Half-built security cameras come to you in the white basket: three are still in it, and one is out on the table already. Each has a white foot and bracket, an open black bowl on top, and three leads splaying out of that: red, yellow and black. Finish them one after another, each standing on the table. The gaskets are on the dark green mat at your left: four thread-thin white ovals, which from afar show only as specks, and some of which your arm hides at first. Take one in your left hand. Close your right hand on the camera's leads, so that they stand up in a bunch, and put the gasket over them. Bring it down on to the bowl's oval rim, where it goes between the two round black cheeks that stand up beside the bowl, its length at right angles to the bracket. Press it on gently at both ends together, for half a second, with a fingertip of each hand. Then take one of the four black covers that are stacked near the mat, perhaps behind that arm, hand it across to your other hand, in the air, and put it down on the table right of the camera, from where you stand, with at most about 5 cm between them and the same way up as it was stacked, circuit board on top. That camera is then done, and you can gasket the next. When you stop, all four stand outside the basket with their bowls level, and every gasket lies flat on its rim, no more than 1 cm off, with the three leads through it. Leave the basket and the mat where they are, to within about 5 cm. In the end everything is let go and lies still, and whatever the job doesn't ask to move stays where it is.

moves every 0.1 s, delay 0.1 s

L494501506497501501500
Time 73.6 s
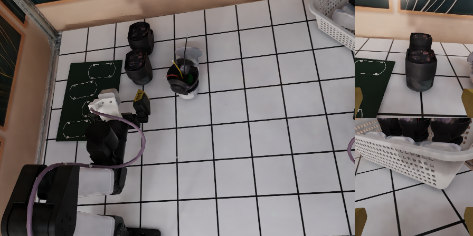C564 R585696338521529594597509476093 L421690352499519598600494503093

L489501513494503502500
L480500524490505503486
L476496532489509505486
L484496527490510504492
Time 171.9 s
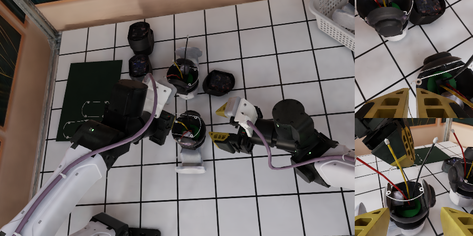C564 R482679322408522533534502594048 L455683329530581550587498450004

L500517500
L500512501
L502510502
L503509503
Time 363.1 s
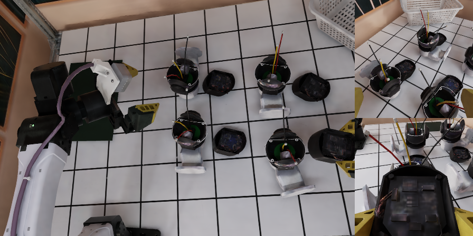C564 R547682304409534523523497597060 L450652333577542547552500415092

R510545497495507495490
R511551494493508495490
R507551496494507496490
R503547498494506497490
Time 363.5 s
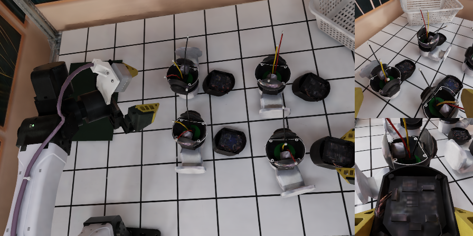C564 R549693303412540527528496596060 L450652333577542547552500415092

R500540499495505498490
R499533500496504500490
R497528499496503501490
R495525497496502502490
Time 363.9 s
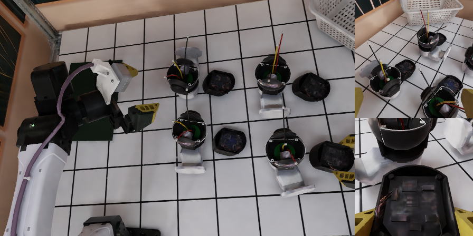C564 R550703304415543530532496595060 L450652333577542547552500415092

R495521496496501502490
R496516495496501502490
R496515493495501502490
R496516491495501502490
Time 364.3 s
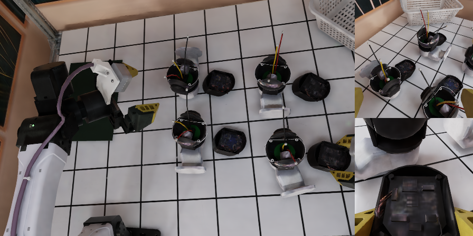C564 R550707306415543531532494595060 L450652333577542547552500415092

R495518490494501503490
R495519489493501503490
R496516489494501503490
R496512489494501503490
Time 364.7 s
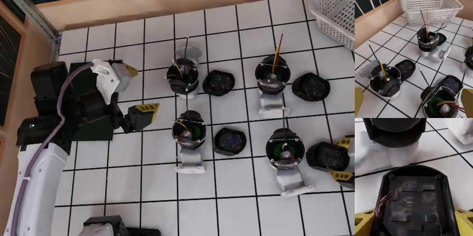C564 R550710306415543531532494595060 L450652333577542547552500415092

R496510489494501503490
R496509489494501503490
R495508489494501503490
R495508489494501503490
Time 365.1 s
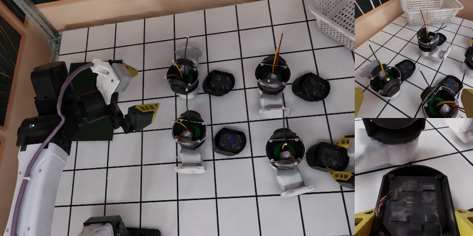C564 R550711306415543531532495595060 L450652333577542547552500415092

R496506490495501502490
R497506492496501501490
R499505494496501500490
R500505495497500499490
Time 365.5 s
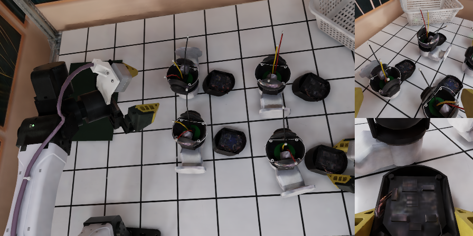C564 R549711304414541531533498594060 L450652333577542547552500415092

R501505497
R501505497
R501505497
R501505497
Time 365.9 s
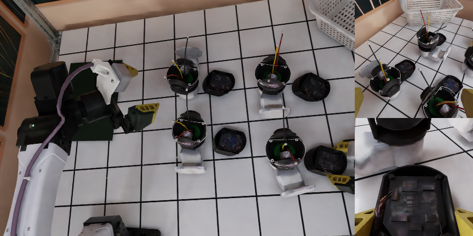C564 R548711304414540531533499594060 L450652333577542547552500415092

R501505497498500498490
R501504497
R501504497
R501504497
R501504497
R500503497
R500503497
R500503497
R500503497
R500503498
R500503498
R501503498
R501503498
R501503498
R500503497498500499525
R500503497498500499525
R500501499499500500519
R500494505
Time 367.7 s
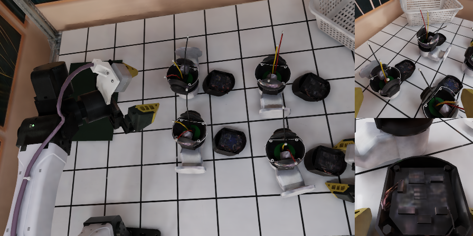C564 R549714302415544529533501595083 L450652333577542547552500415092

R500495505
R500495505
R501488505506500499500
R501481505511500497500
R501477505514500496500
R499475503515500497500
R497476500514500498500
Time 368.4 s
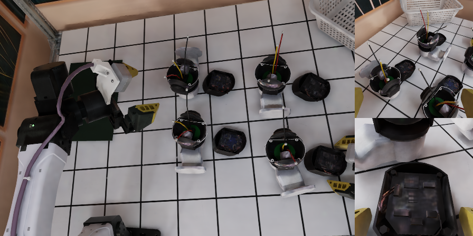C564 R550710304417546533532490594084 L450652333577542547552500415092

R497475500515500498500
R497475501515500498500
R497477501514499499500
R502476504506503502500
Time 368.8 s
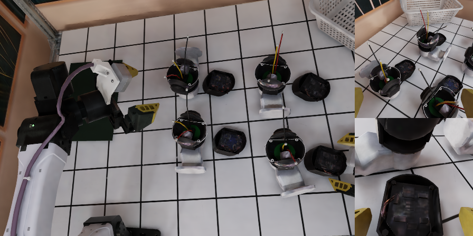C564 R550705304420545540532476592084 L450652333577542547552500415092

R507472507499507505500
R512466511495512508506
R517459516493515509506
R519457517492516510507
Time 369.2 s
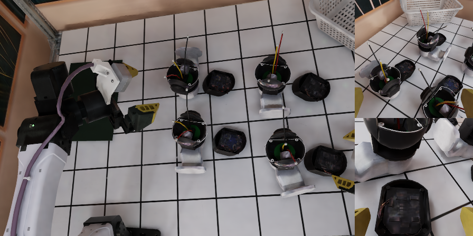C564 R552699305423545544539479590087 L450652333577542547552500415092

R518457516491516510500
R516461513491515510500
R514463511493513510500
R511468510495511509500
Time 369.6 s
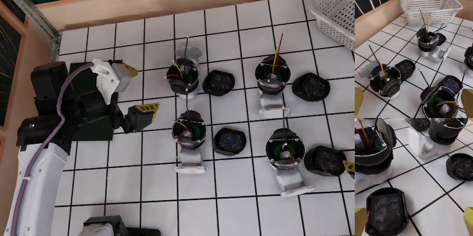C564 R558690310428546552554491583092 L450652333577542547552500415092

R509470509496509508500
R505476507500506505500
R503480505502503503500
R501483504505501502500
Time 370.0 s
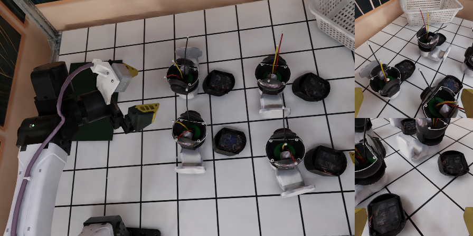C564 R561686312430546554562502578092 L450652333577542547552500415092

R501484505506500501500
R502483506507500501500
R502483506507500500500
R501484505507500500500
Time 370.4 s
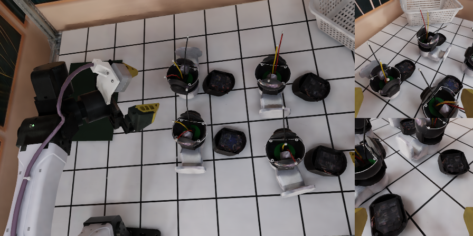C564 R561685312430546555563503577092 L450652333577542547552500415092

R499488503506499501500
R498492502504499502500
R499495502503499502500
R500497502
